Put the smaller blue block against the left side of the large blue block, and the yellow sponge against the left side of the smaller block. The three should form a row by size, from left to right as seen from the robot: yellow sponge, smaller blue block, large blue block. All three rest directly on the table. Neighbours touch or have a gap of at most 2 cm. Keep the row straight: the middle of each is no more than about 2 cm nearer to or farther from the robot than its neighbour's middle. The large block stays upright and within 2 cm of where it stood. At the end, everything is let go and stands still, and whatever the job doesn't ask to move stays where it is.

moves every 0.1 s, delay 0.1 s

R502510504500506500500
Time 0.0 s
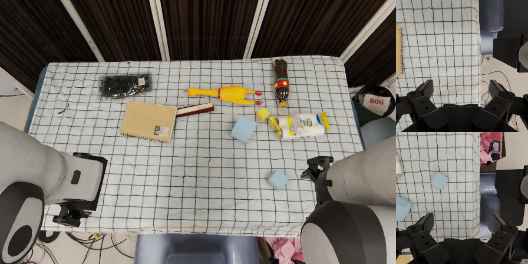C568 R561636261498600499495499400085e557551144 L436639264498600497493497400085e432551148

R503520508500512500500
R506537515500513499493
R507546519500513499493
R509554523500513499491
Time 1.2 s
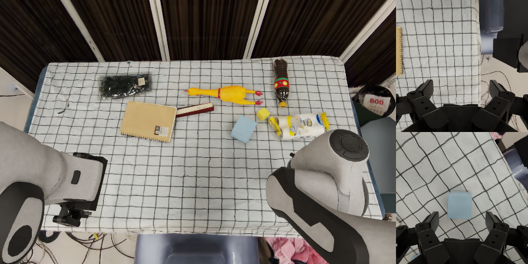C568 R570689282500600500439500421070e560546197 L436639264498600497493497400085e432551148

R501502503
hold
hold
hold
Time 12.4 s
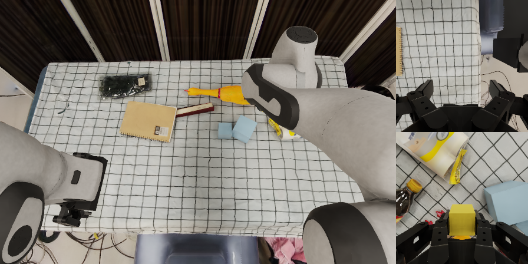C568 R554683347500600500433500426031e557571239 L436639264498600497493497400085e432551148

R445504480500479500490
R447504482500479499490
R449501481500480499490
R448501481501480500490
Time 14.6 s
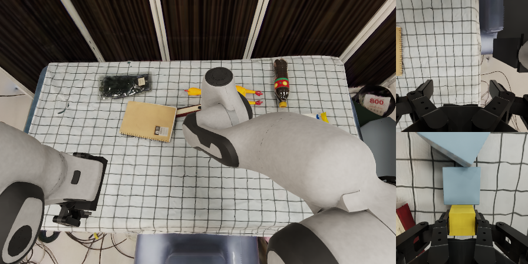C568 R513705331500600499500499400031e546574240 L436639264498600497493497400085e432551148

R502514501
R501505501501500500520
R501502501501499500520
R500501500500499500520
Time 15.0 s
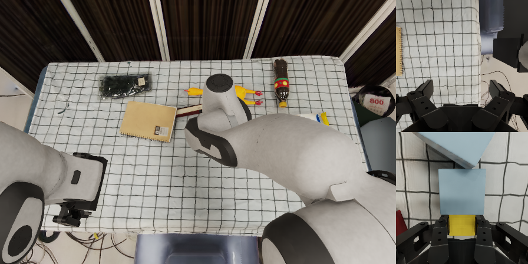C568 R513708331500600500501500400038e546576242 L436639264498600497493497400085e432551148

R500501499500500500513
hold
hold
hold
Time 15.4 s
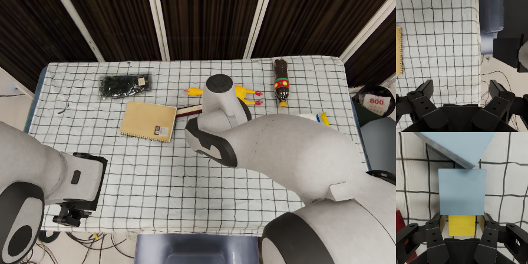C568 R513709331500600500501500400051e546575241 L436639264498600497493497400085e432551148

R500489500
R500479500
R501462499
R500455498
R500452498
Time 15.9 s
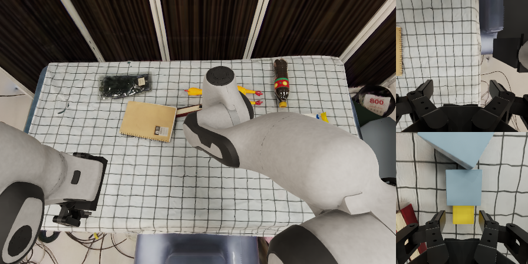C568 R513695331500600501500501400051e547570237 L436639264498600497493497400085e432551148

R501454498
R501465498
R501473498
R500489499
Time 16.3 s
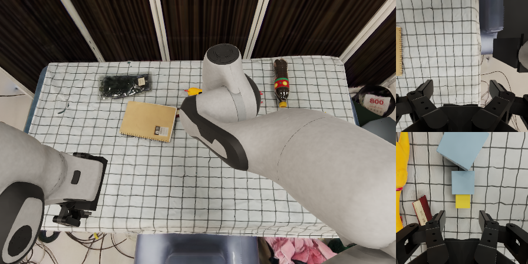C568 R513679331500600500500500400051e548564231 L436639264498600497493497400085e432551148

R500497499
R500502500
hold
hold
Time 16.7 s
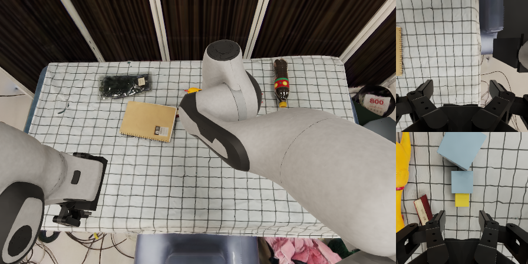C568 R513678331500600500500500400051e548563230 L436639264498600497493497400085e432551148

hold
hold
hold
hold
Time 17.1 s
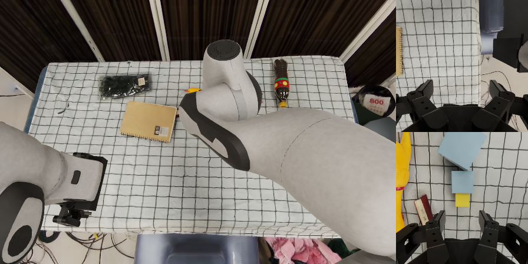C568 R513678331500600500501500400051e548563230 L436639264498600497493497400085e432551148

hold
hold
hold
hold
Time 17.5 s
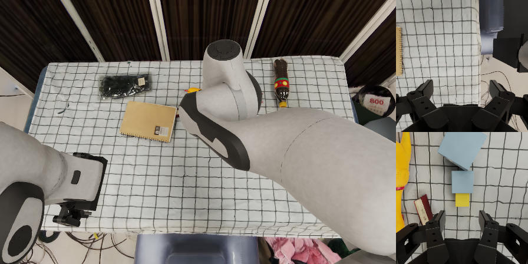C568 R513678331500600500501500400051e548563230 L436639264498600497493497400085e432551148

hold
hold
hold
hold
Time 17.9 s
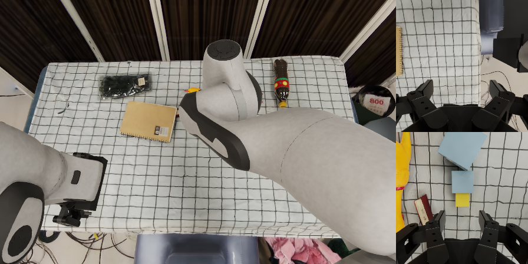C568 R513678331500600500501500400051e548563230 L436639264498600497493497400085e432551148

done
